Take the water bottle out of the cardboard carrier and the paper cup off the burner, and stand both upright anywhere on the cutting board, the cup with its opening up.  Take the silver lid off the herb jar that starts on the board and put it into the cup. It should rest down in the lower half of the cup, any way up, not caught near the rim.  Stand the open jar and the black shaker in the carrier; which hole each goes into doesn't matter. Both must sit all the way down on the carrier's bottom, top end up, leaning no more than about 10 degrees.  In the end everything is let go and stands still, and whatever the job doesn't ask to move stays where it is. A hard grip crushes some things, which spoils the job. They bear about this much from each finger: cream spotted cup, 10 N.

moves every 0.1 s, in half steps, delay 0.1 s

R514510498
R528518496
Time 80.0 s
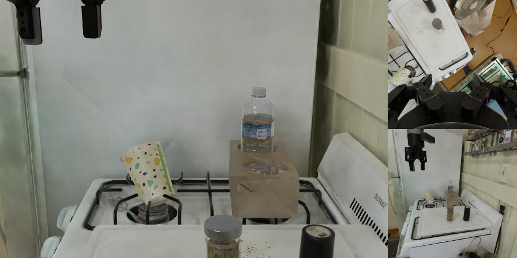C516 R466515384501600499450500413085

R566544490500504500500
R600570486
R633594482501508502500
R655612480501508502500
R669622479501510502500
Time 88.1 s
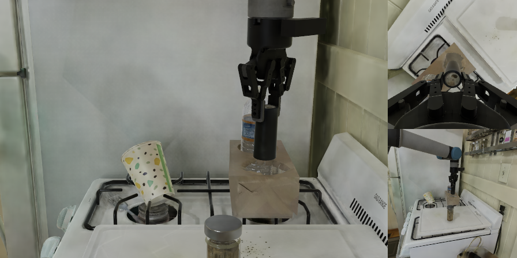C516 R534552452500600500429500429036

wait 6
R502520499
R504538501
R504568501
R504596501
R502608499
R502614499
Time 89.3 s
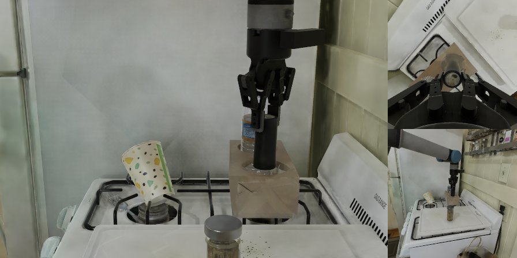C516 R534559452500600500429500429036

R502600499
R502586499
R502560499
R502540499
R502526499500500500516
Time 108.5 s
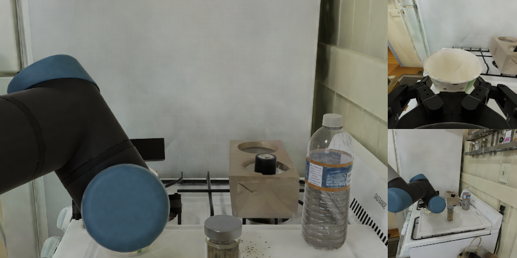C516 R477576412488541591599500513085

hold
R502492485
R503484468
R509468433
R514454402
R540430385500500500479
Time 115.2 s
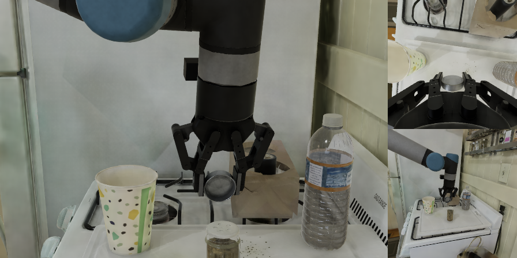C516 R510571408498600498599502513042

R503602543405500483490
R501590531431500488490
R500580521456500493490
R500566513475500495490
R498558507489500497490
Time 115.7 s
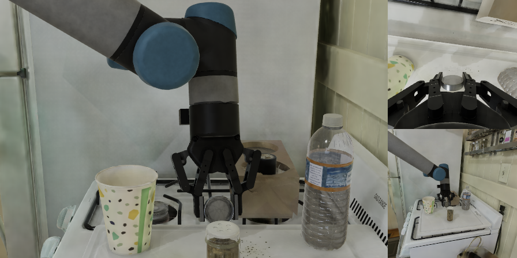C516 R511582412504594465599501512042

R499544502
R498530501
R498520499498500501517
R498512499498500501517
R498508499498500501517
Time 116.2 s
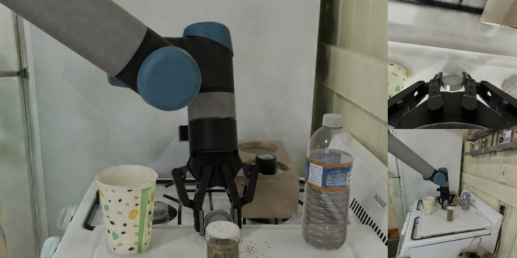C516 R511587413504593463599500512042

R498506499498500501517
R498506499500500500516
R498504499
R500486500
R500468500
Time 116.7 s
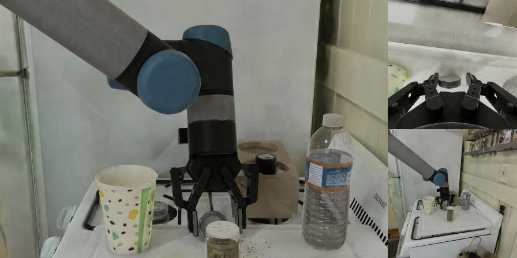C516 R510588413504593463599500512058

R501438498502504499500
R503412497502510499500
R503420497512550492500
R503434497519588486500
R501452498526624477500
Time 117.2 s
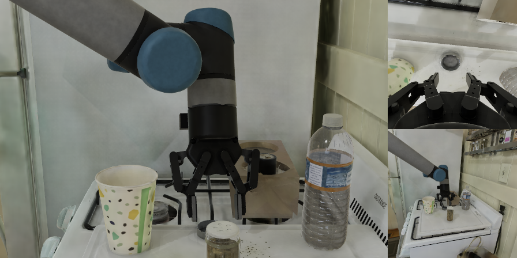C516 R510579412500594466600498495058

R502466499532648474500
R504472499534660473500
R504476499535668472500
R506478498535666472500
R506480498535662472500
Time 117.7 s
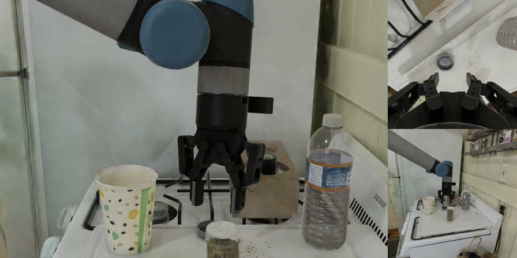C516 R510576412494598484570493429058

R506482498528636477500
R504486499524608482500
R504488499515572489500
R504490499510544493500
R502492499505524496500
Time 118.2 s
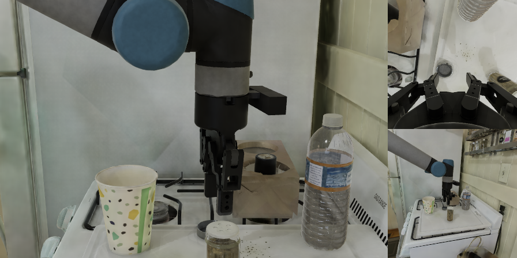C516 R510575412498600499518499402058

R501492498503512497500
R501492498
R501492498
R502494499
R502494499
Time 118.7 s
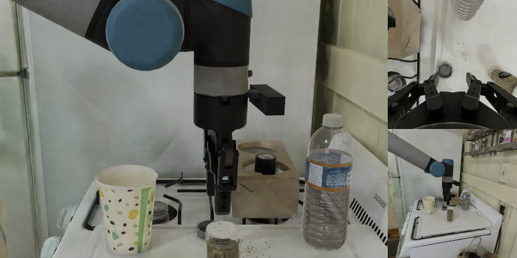C516 R510574412499600500512500401058

hold
hold
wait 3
R501502502506488498500
R501504502511478495500
R501508504528448487500
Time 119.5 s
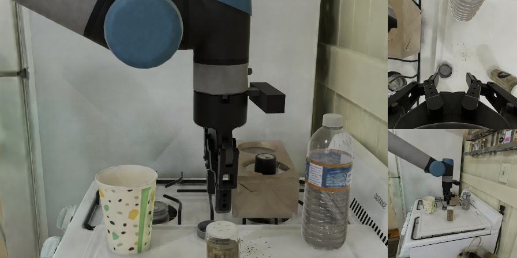C516 R511574412500600502516502401058

R500512506543424483500
R500514508556400477500
R499514509565386472500
R499514511570378470500
R499514509574372467500
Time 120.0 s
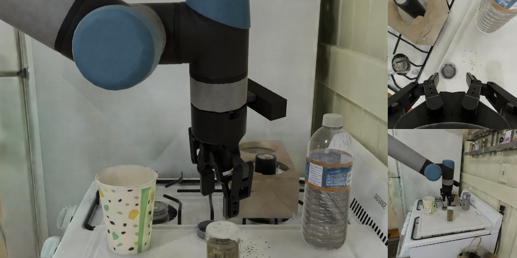C516 R511576413502595532563523426058

R497514509575370466500
R497516509575370466500
R496516507577368466500
R496514507580364467500
R496514507582362467500
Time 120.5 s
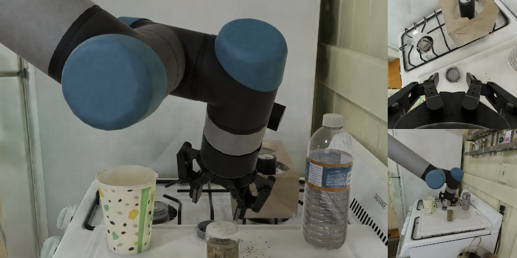C516 R510578415485579559595527488058

R494514508586358465500
R494514506580368469500
R494514506575378471500
R490522509558406478500
R488530514541436485500
